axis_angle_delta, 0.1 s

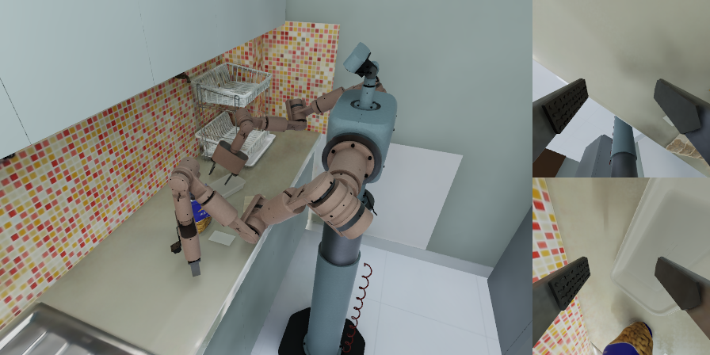R 625 -110 75, 47 5 -88, -88 -7 -47, 82. L 424 418 117, 0 0 -100, 68 -74 0, 82. Camera -70 995 951, 31 -76 -56, -93 -38 0

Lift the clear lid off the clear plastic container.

right position: 0.0 0.0 1.2; rotation: 0.63 -0.77 -0.13 0.2
left rotation: -0.48 -0.78 0.40 0.1
